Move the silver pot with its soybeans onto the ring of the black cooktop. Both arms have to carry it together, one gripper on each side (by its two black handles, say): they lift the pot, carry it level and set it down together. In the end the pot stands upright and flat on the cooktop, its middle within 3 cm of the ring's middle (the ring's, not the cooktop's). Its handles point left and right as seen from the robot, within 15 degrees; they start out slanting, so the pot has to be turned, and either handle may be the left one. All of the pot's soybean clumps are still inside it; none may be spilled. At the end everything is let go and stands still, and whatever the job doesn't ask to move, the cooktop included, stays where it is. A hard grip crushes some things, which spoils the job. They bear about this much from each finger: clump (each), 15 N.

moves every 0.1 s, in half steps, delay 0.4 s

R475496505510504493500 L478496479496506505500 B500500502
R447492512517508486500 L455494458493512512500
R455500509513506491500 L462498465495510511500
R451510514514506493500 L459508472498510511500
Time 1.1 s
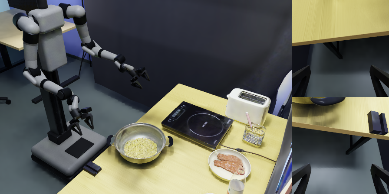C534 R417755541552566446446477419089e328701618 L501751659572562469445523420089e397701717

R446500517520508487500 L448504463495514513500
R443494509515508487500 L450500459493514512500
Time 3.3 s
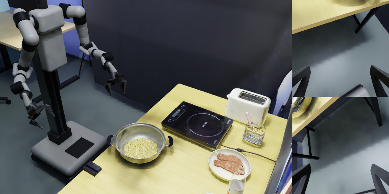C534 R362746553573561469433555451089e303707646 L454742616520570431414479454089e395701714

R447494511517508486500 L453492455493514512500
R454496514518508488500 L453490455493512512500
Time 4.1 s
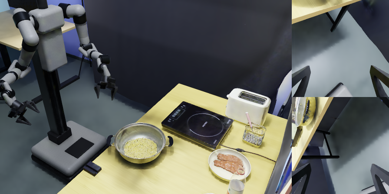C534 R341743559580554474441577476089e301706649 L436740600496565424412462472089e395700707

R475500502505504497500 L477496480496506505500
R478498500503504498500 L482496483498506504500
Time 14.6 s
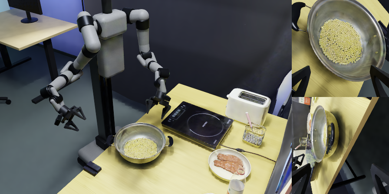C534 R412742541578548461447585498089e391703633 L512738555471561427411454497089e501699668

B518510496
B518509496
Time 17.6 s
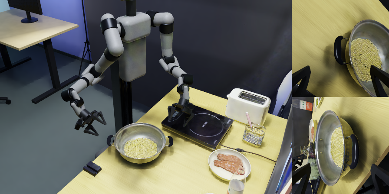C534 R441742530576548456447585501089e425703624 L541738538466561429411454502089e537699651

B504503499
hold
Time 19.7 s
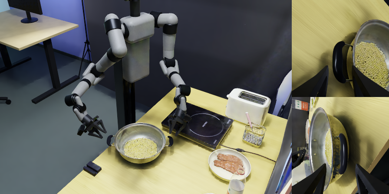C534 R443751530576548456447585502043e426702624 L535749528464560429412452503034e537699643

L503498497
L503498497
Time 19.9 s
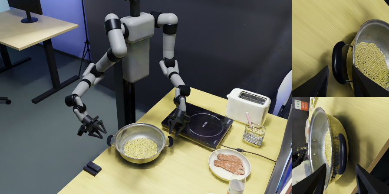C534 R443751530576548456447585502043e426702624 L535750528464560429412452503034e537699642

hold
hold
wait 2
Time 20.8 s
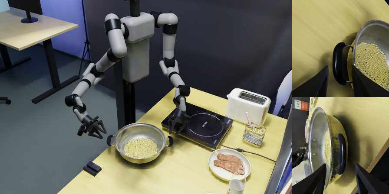C534 R443752530576548456447585502043e426702624 L535750527466561428412453503034e536699642

R516512488 L494510486
R514508488 L492508488
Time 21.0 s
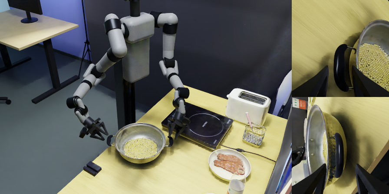C534 R446754529576548457447585502043e426702623 L534753525466561429411454502034e536698639

R511506491 L492508490
R511506491 L494508492
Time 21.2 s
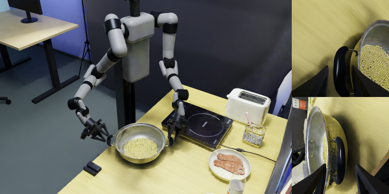C534 R447755528576548457447585502043e427703621 L534755523466561428411454502034e536697637

R512508492 L494508492
R511508491 L495508490
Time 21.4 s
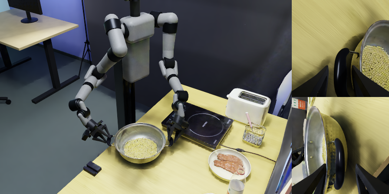C534 R449757527576548457447585502043e428703620 L533756522466561428411454502034e535696635

R507504493 L495504493
R504500496
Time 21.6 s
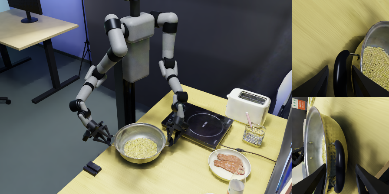C534 R450757526576548457447585502043e428703620 L533757521466561428411454502034e535695634

R503500497500500500460 L499498501499502501466
R503500497500500500460 L499500501499502501466
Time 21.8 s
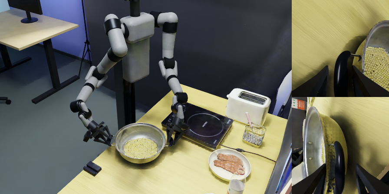C534 R451758526576548457447585502043e429703619 L532758520466561428411454502034e535695633

R503500497500500500471 L500502503500500500480
R499502499501502501487 L499500501500500500482
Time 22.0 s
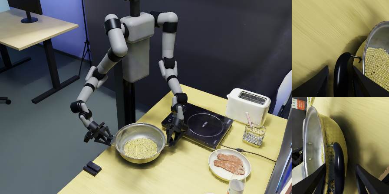C534 R451758525576548457447585502043e429704619 L532758520466561428411454502034e535694632

R499502499500500503486 L499502501500500500482
R499502499500500503486 L500502503500500500482
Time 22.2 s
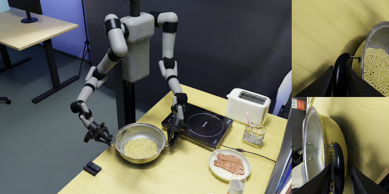C534 R451758525576548457448585502022e429704619 L532758519466561428412453503020e535694632

L500502503
L501500501
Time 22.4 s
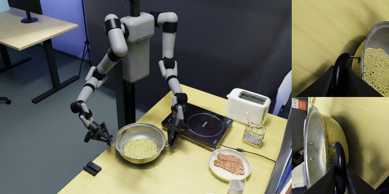C534 R452758525577547457448585502014e429704619 L532758519466561428412453503019e535694632

hold
hold
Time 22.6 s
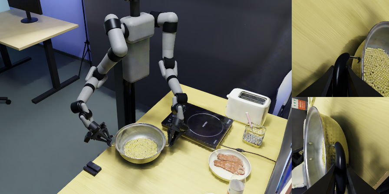C534 R452758525576548457448585502014e429704619 L532758519466561428412453503019e535694632

R499488499 L501488501
R500474500 L501474501
R501456501 L504456501
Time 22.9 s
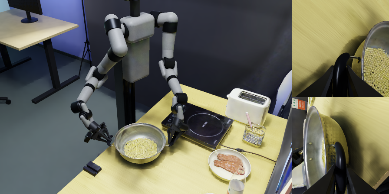C534 R452758525576548457448585502014e429704619 L532758519466560428412453503019e535694632

R503440494 L507440495
R512430495 L517430496
R520426499 L524426500
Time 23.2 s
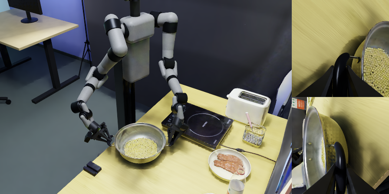C534 R452758526576549458447585503015e430704619 L532757520466561428412453503019e535695633

R529428504 L530426503
R533430505e544510502 L534426504
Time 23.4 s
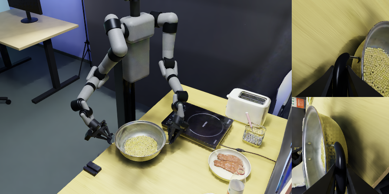C534 R452754527576550458446584504015e431704620 L533754521466562429412453502019e535696635

R523452499496502496490e521504500 L524452500
R507476495496502496490 L507476495
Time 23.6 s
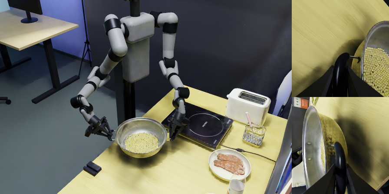C534 R454748527576550458446584503015e434705620 L534748522465561429412453503019e536696636

R498490496 L498492496
R497490497 L498492496
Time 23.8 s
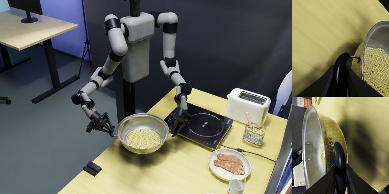C534 R456742528575550458446584504015e438706620 L537742523465561429412453503019e538696637

R497490497 L498492496
R498490496 L498492496
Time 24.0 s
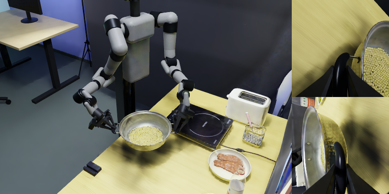C534 R459739528576550458446584503015e441707621 L539738523466561428411454503019e539696638

R498490496 L500492497
R498492496 L500494497
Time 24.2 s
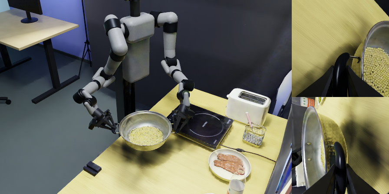C534 R459739528576550458446584503015e441707621 L539738523466561428411454503019e539696638

R500494497 L501494496
R500496497 L500496497
hold
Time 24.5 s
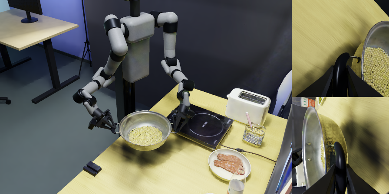C534 R459739528576550457447584503015e441707621 L539738523466561429412453503019e539696638

hold
hold
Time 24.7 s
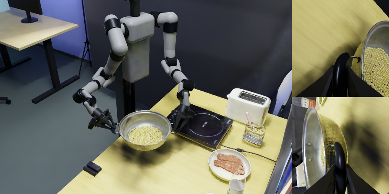C534 R458738528576549457447585503015e441707621 L539738523466561429412453503019e539696638

R520498502500496500490 L522500512500496500490
R540498506500492500490 L541500526500494500490
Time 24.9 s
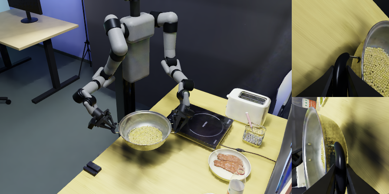C534 R458738528576549456447585503015e441707621 L539737523466561428412453503019e539696638

R560502508500488500490 L560502538500488500490
R564506509503486500490e493500502 L566510546501486499490
R554506508501488501490e483498501 L555510541501488499490
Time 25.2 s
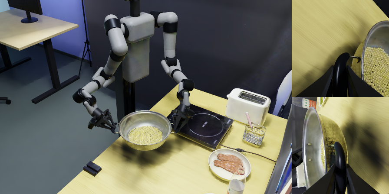C534 R459738528576549456447585502015e441707621 L539737523466561428412453503019e539696638

R551502506501484501490 L549508541500488500490
R557502505501482501490 L552510550503484500490
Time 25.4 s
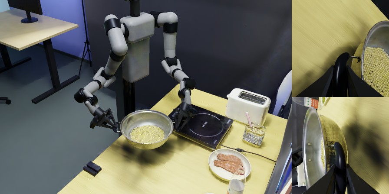C534 R462737528577548458447585500015e442707621 L543736525467560427412453501019e540697640

R567502503503480503490 L562508553503482500490
R545502503500486503490e472496486 L542508535501488499490
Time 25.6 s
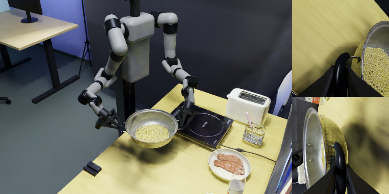C534 R469737528579547461448585499014e442707621 L549736529471560426412453497019e540698643

R547502502500484503490e461492481 L539510538500488500490
R554504503500480503490 L546510547501484499490
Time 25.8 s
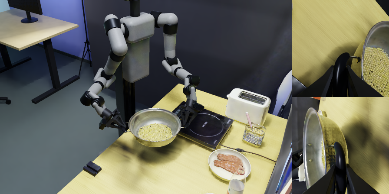C534 R473737529581547464448586496014e441707621 L554736533474560424412453493019e540699647

R567506504502476504490 L557512559503480500490
R544502502501484501490 L536508538501486499490
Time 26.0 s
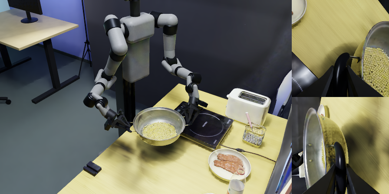C534 R479737529582547468449586494014e441707619 L559736537478560423413453488019e540701650

R547500499500482503490e481492464 L536506538500486500490
R561504501502478504490e476488452 L545510551501482499490
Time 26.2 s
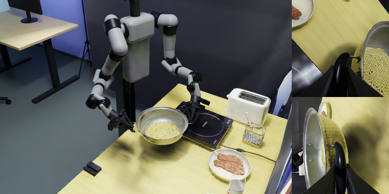C534 R484737528584547472449586491014e437707617 L563735540481560422413453485019e539702652

R577502502500474503490 L556508561501478499490
R545500500500484503490 L532504536500486500490
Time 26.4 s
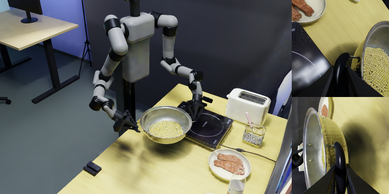C534 R489737528585547477450586488014e437706614 L568736545486560421414453479019e538703655

R548500500500482503490 L530506538500486500490
R564504501500478503490e495484442 L541508550503480500490
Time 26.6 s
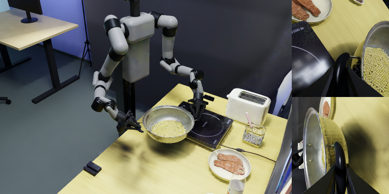C534 R494737528586547482450585486014e436706611 L572736548490560421415453475019e537704657

R581500500499474501490e499480426 L550508558503476500490
R547498499499482501490 L529504534500486500490
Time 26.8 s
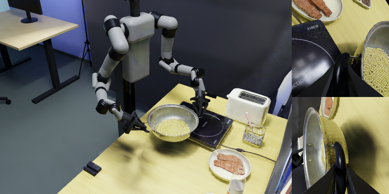C534 R500737528587547488451585482014e435705606 L577736553495560420417453470019e535705660

R549496499499482501490 L527504532500486500490
R564500504500478503490 L535506545500482500490
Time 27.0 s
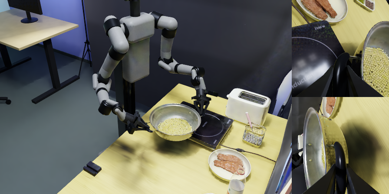C534 R505737528588547492452585480014e435704602 L580736557499560420419453465019e533706661

R580498504499474501490 L544506556500478500490
R551494500499484501490e510478450 L526502531500486500490
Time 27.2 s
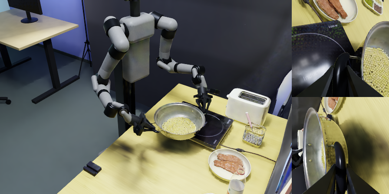C534 R512738527588547498454585477015e435703596 L584736562505561421421453459019e531707663

R550494501499484501490e511476451 L526502528500488500490
R561498504500480503490 L533502538500484500490
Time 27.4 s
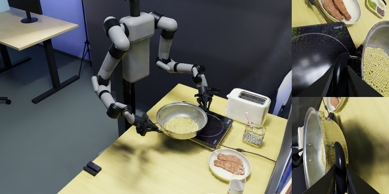C534 R517738527588547503455585475015e436701592 L587736565509561421424453456019e530707664

R578496506499476501490 L541502547500480500490
R550494501497486500490 L523500528500488500490
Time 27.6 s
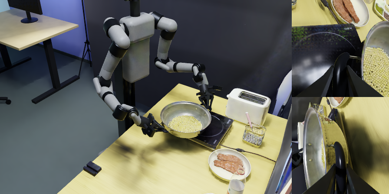C534 R524738527588547509457585471015e439700586 L592737570514560422427453450019e528708665

R550496504497488500490 L527500527500488500490
R563502511499484501490 L535504536500486500490
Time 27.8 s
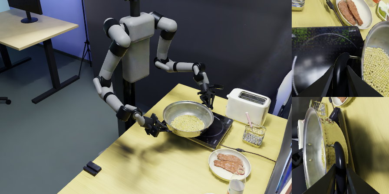C534 R528738527587548513458585470015e440697581 L595737573518561422429453447019e527708665

R581498511499480501490 L543504544500482500490
R553494504499486501490 L527500527499488499490
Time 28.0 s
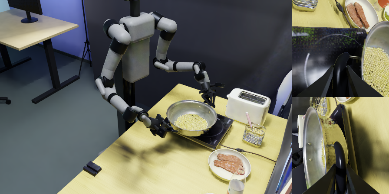C534 R536737527586548519460585466015e444694576 L599736578523560424433453443019e525708665

R553494507499488501490 L528500523499490499490
R563502514499486501490 L539504532501488499490
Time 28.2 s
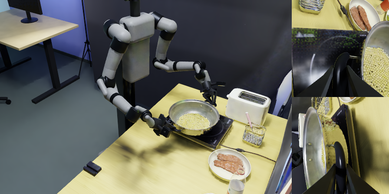C534 R539738528585547522461585465015e447693573 L601736580525561425435453441019e525708665

R572500516499486501490 L543508536500488500490
R549494509497490500490 L531500520499492499490
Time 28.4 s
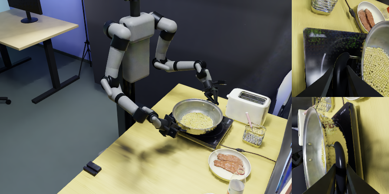C534 R548738528584548527463585463015e453690569 L605737584530561426439453436019e524709664

R539502508497492500490 L525508511
R534514509499492501490 L525518511499496499490
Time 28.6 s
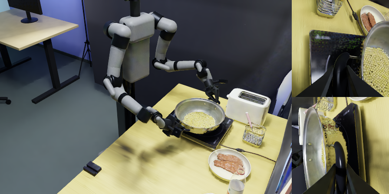C534 R551738529583548529464585462015e457688567 L607737586532561427440453435019e524709664

R533516514499494501490 L522522514
R528512514 L519516512
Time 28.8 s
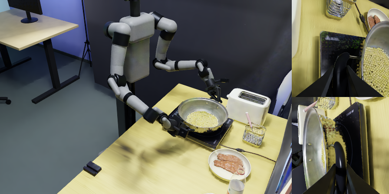C534 R557739530582548532465585461015e462685565 L611737589534561429443453432019e525708664

R522508512499494501490 L516506506500498497490
R515506508 L509508502
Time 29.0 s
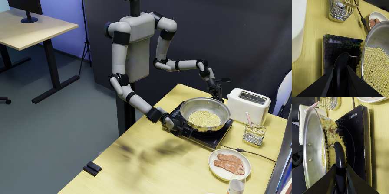C534 R560739530582547533467585460015e465684564 L613738590536561429444453432019e526708664

R509508505 L506512500
R505512507 L504516498
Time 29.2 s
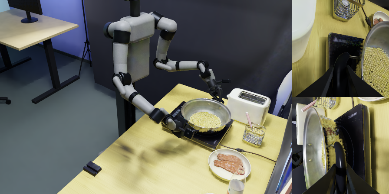C534 R562742531581548534466585460015e468682563 L615741592536561430445453431019e526708664

R503516508 L504518501
R502516510 L506516503
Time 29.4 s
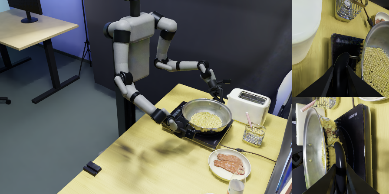C534 R564743531581547535467585460014e470681563 L616741593537561430446453431019e527708664

R503510511 L503512503
R503506511 L503508503
